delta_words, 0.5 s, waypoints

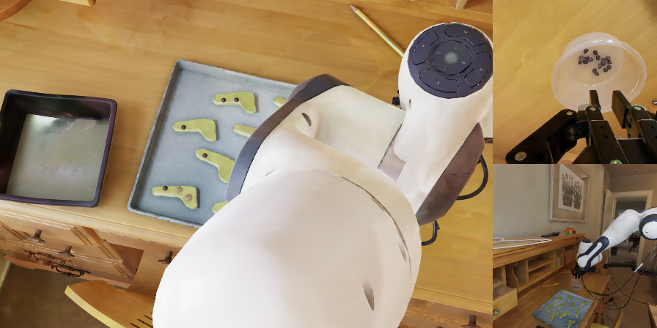R 261 743 329, 28 94 21, -56 -2 83, 16. Camera 843, 0 93 36, 100 0 0

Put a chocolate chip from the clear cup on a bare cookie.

R right 32 down 20 away 26 cw 2 tipright 1
